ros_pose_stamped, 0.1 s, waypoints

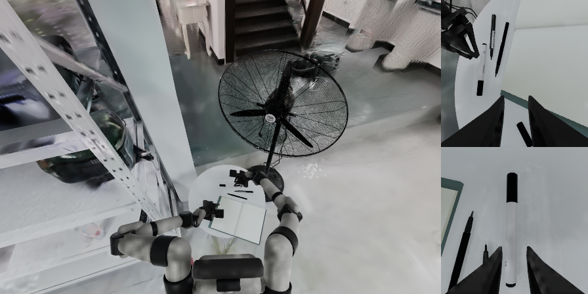R 552 -78 41, 7 57 -82, 99 -12 0, 26. L 373 42 97, 45 -61 -65, -80 5 -60, 26. Camera -73 2 1182, 64 1 -77, -3 -100 -3
right_pose: {position: {x: 0.5518, y: -0.0784, z: 0.0411}, orientation: {x: -0.715, y: -0.632, z: -0.224, w: 0.200}}
right_gripper: {position: 0.0263}
left_pose: {position: {x: 0.3729, y: 0.0418, z: 0.0970}, orientation: {x: 0.549, y: -0.724, z: 0.419, w: 0.005}}
left_gripper: {position: 0.0262}

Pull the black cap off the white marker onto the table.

right_pose: {position: {x: 0.5522, y: -0.0774, z: 0.0396}, orientation: {x: -0.714, y: -0.632, z: -0.226, w: 0.201}}
right_gripper: {position: 0.0269}
left_pose: {position: {x: 0.3701, y: 0.0402, z: 0.0991}, orientation: {x: 0.544, y: -0.726, z: 0.421, w: 0.005}}
left_gripper: {position: 0.0271}
